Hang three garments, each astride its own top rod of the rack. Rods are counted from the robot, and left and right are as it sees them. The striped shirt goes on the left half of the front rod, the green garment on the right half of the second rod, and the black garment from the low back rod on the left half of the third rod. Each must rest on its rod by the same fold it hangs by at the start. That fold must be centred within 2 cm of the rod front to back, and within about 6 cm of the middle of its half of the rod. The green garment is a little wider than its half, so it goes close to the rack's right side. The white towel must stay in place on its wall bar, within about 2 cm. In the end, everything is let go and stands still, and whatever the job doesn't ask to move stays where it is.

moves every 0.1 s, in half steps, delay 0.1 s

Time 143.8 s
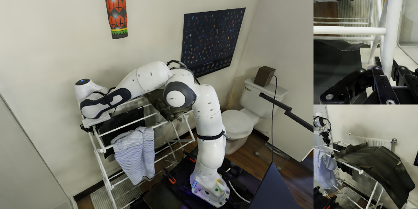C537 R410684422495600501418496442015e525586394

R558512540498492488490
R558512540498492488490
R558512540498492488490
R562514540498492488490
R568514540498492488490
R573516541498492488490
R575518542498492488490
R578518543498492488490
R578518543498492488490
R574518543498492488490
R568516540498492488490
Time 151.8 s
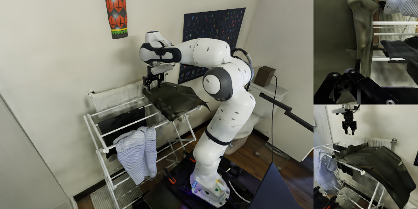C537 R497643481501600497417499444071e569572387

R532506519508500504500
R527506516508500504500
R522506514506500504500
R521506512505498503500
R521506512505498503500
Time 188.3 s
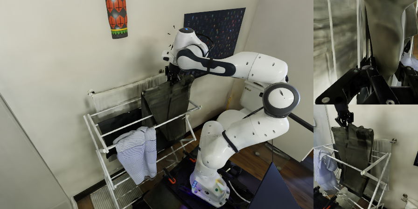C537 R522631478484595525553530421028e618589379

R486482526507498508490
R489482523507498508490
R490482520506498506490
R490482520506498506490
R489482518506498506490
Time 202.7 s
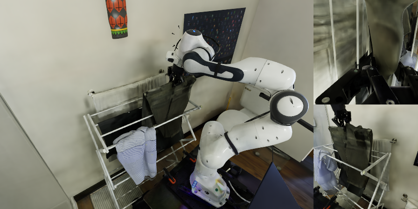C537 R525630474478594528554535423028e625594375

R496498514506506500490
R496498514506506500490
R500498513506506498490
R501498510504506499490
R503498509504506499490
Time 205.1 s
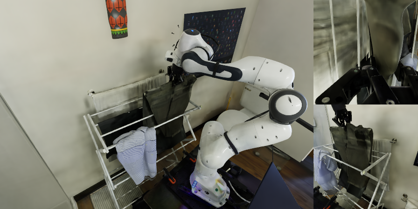C537 R525630475481594529552535422028e623593375

hold
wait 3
R499504503499500498490
R497506505497500497490
R497512505
R498516507
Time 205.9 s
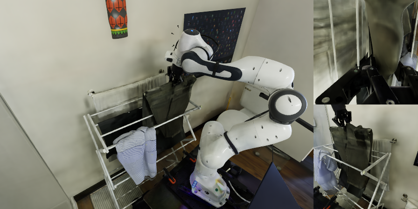C537 R524630474481594528552534422028e623593375

R498516507
R498520507
R500526506
R500528506497500499490
R500534506
R498538507
R497542505
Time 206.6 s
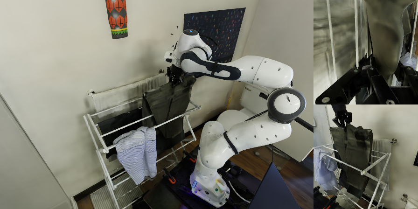C537 R524631475482594528552533421028e622592376

R500500500500500500490
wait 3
R500504500
R500504500
R499498503495500497490
R497490505489498493490
R493490511484498491490
R487490519484498489490
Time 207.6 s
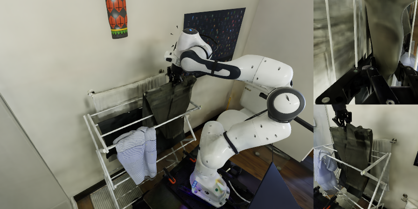C537 R525630474483595525553530421028e621591377

R485490524484498489490
R484490529484498489490
R486492528484500489490
R486492528484500489490
R491494522489500491490
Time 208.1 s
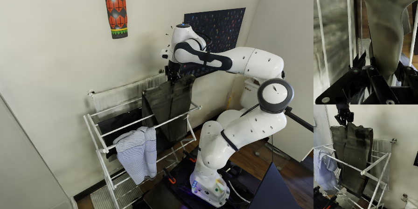C537 R523629476490598515555518418028e614586382

R494494519492500496490
R498496513
R501496510
R503498509
R503498508
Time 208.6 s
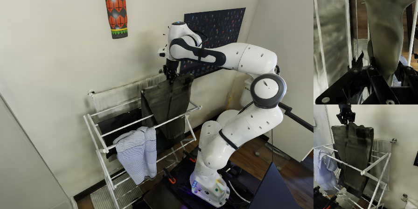C537 R521629478493599512555514418028e608582385

R503498508
R501498504
R499498503
hold
hold
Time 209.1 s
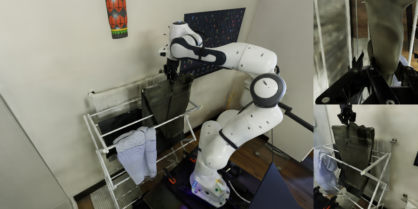C537 R522629479492599511555514418028e609583386

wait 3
R500506500
R500512500
R500514500
R500520500
R500524500
R499526498
R499532498
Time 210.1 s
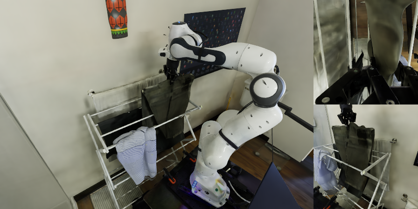C537 R522629479493599511555513417028e608583386

R497536499
R497538499
R497536499
R497536497
R497534497
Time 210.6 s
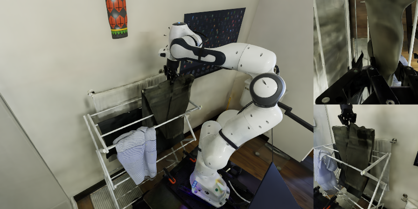C537 R522630479492599510555513417028e608583386

R497534497
R497534497
R497534497
R500500500
R500500500
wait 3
R497494499496498495490
R497486497493498492490
R492486503480498486490
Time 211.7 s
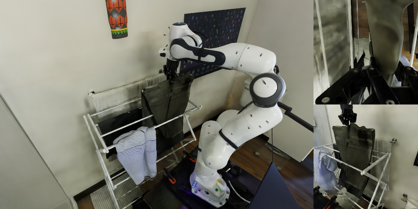C537 R521630480492599511555513417028e606582387

R491488510471498478490
R486490520464498474490
R480492523461500471490
R482492521471500478490
R481492519473500477490
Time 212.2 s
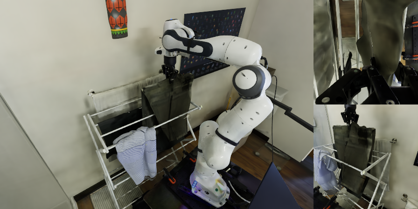C537 R521629481502600494556493417028e593577393

R484494516473500477490
R489496512474500479490
R488496515473500477490
R488496515473500475490
R488498515475500477490
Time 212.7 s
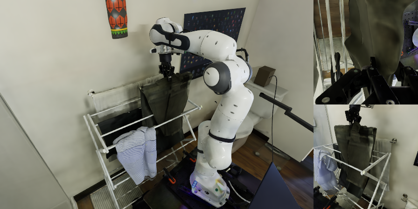C537 R519628483513596476554472421028e567574398

R490498514483500480490
R492500513491500486490
R499502509495500491490
R506502504496502495490
R511502501
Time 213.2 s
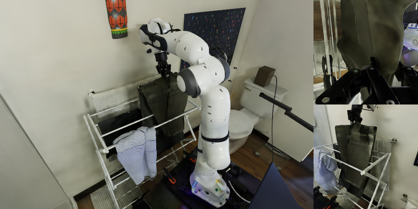C537 R516628485521593471553464423028e548577399

R511502501
R509502501
R506502500
hold
hold
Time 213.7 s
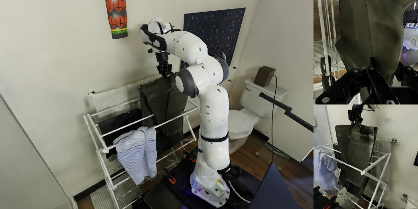C537 R517628485521593469552463424028e547577400

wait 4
R499494503499500498490
R497486503497500497490
R494480506
R492474509495498497490
R492476509
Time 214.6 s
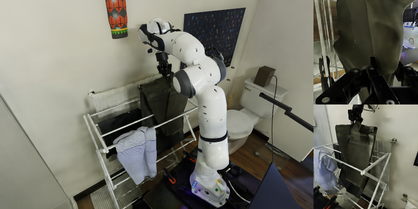C537 R517627485522592467550460423028e545578401

R494480508
R496484506
R497484503
R496484501
R498484501
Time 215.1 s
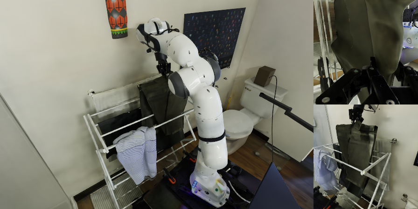C537 R517627486524591465549458424028e540581403

R498486501
R498490501
R497494499
hold
hold
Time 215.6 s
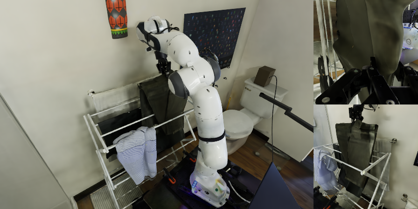C537 R517625486524591466551459425028e540581403

hold
hold
R505496490
R513490481
R516474478
R517462475
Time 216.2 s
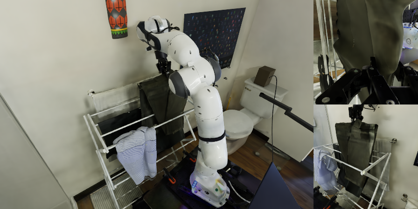C537 R517624486523591466552459425028e541580403

R514446478
R512434485
R510426492502502493490
R506422500504502492490
R504448505502502493490
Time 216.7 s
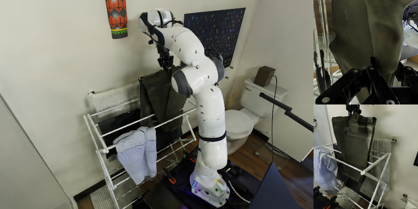C537 R519612482521592465553460425028e544579403

R498474511502502493490
R496496512501500491490
R496508512501500491490
R497508509502500493490
R499508509500500494490
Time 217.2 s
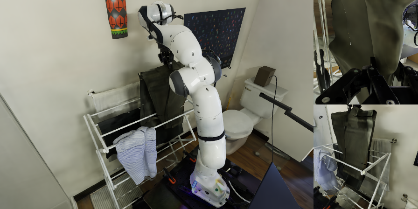C537 R519607482521592466552460425028e542581406

R501504508
R502502506
hold
hold
hold
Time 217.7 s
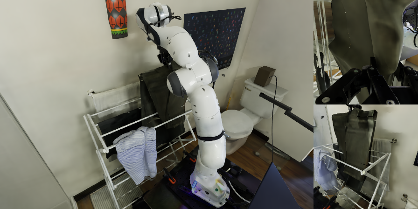C537 R519608483524591466551458425028e539582407

hold
hold
hold
hold
hold
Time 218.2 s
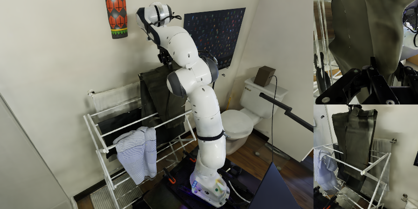C537 R519607483524591466551459425028e540582407

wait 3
R499532498
R499562498
R499578498
R503594497
R504600494
R506594492
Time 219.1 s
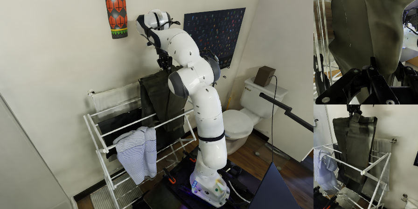C537 R519617483525590465552457426028e541581404

R505598490504502505490
R504598488506502506490
R502590489508502506490
R501580483520502514490
R501584477530502521490
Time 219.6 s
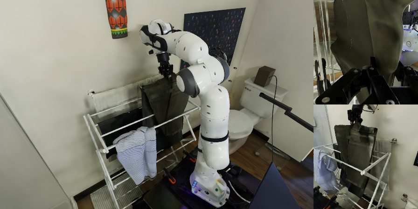C537 R520628484523592468552460424028e552577400

R500592468537502530490
R495596455540500537490
R490592446525500532490
R490596438522498528490
R488598434521496525490
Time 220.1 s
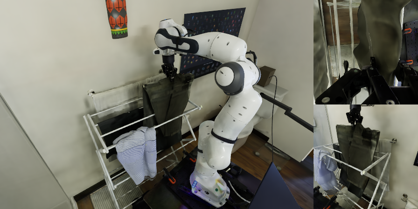C537 R523630487509599492554488417028e584575395

R487602437522496520490
R487598437513496513490
R488600434510494509490
R490604434510494509490
R490606434511494509490
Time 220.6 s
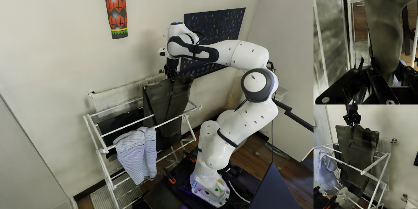C537 R524632486495600509554510416028e604581390

R493608430509494508490
R493606430503494503490
R493604430496494499490
R492602433490494495490
R491602436489494491490
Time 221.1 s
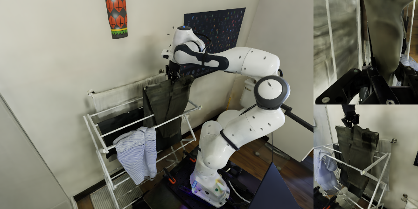C537 R524632485487597520553524418028e613585385

R490602438486496490490
R488602439486496490490
R488602439486496490490
R488602439486496490490
R484576440485496488490
R482548441485496488490
R478522442483496487490
R475498445483496487490
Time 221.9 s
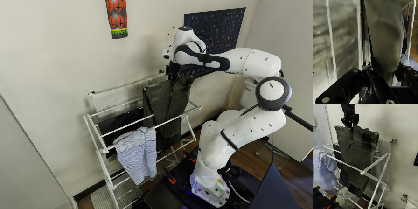C537 R524632484487597520553524419028e614586384

R470474455484496489490
R464452470487496492490
R463426485494496496490
R465404497500498500490
R471388508505498503490
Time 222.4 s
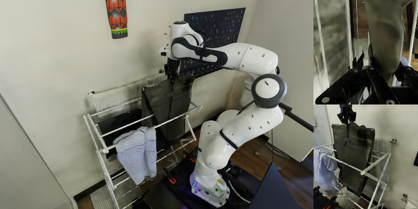C537 R522627479492599512554514417028e609583386

R475380513508498504490
R475380515510496505490
R475380515512496504490
R479384507509496501490
R485388499506496498490
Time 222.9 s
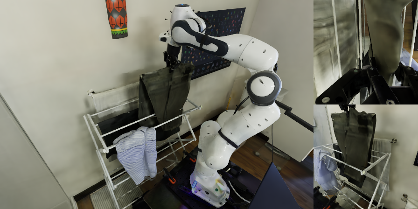C537 R520608481488598515553519418028e605581388

R491402486501496496490
R498414475496496493490
R495440480498496494490
R490460489
R486476496
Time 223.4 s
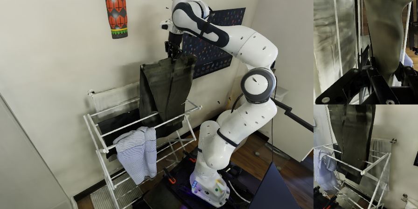C537 R522594478490599513554517418028e599578389

R484486497
R484488497
R487490498
R491492499
R496496499
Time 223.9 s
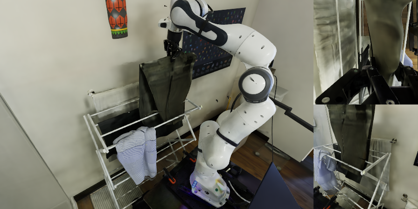C537 R521592478491599514555517418028e597578389

hold
hold
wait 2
R502530499496502499490
R502558499492502496490
R502586499490500495490
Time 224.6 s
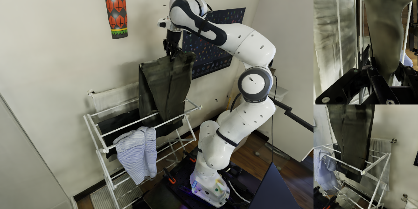C537 R520592478491599514556517419028e597578389

R502604499490502495490
R499612503491502497490
R497612503493502498490
R497614503
R496614501497502503490
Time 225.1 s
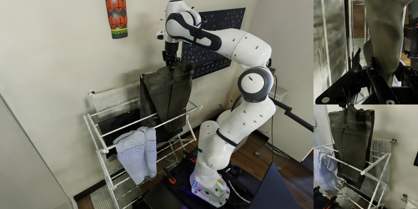C537 R520608478498600507557507418028e598578390

R498596501
R500594500499504504490
R501596502501504504490
R501586502
R501592502503504501490
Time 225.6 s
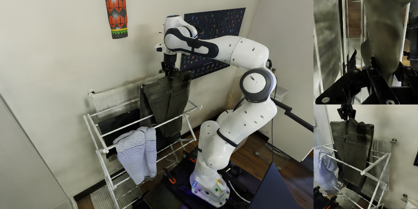C537 R520625478498600503557503418028e600579390

R503592501
R503588503503504501490
R503580497
R502588489
R504598482494500496490
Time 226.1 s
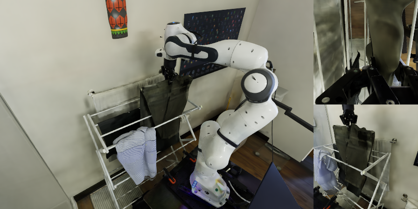C537 R519631481496600505556507417028e602580389

R505606477492500494490
R507612472491500492490e520510508
R508616468489500491490e518510511
R509620463488500489490
R509624459486500490490
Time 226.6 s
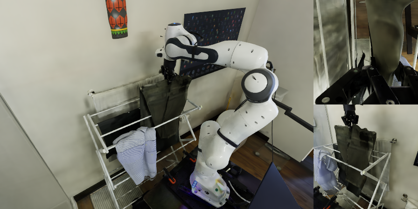C537 R519632484494599509556510418028e602580390

R512630454484500489490
R512634449484500489490
R516632446483500487490
R516630442480500486490
R519628439480500486490
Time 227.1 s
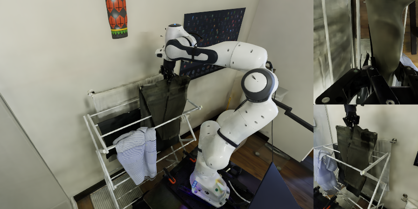C537 R517633486492599511555513418028e603580390

R519628439480500484490
R521628438480500484490
R521626438480500484490
R521626438480500484490
R521626438480500484490
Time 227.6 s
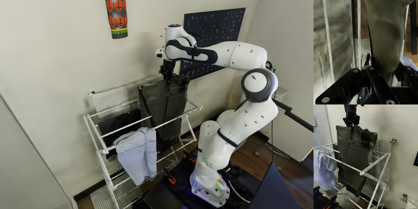C537 R517633486492599511555514418028e603580390

R521626438480500484490
R521626436480500484490
R521626436480500484490
R521626436480500484490
R521626436480500484490
R521626436478500484490
R521626436478500484490
R521626436478500484490
R521626436478500484490
R521624436478500484490
R521624436480500484490
R521624436480500484490
R521624436480500484490
R521624436478500484490
R521624436478500484490
R521624436478500484490
R521624436478500484490
R521612436480500486490
R521598436480500486490
R517576444484500489490
R505518471492502496490
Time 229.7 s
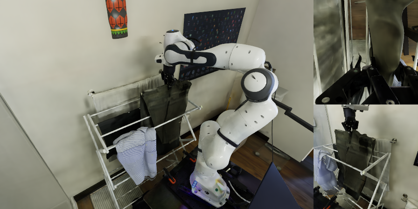C537 R519642481498600505557505418028e603580391

R501480485
R501464489
R499456490
R497454491501502504490
R497456491
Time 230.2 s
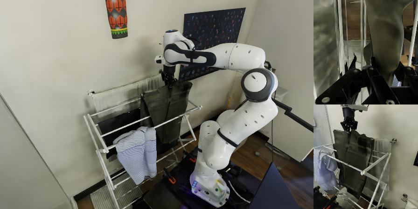C537 R520640480499600503557503418028e603580391

R497456491
R497456491
R497456492
R497456492
R498456494
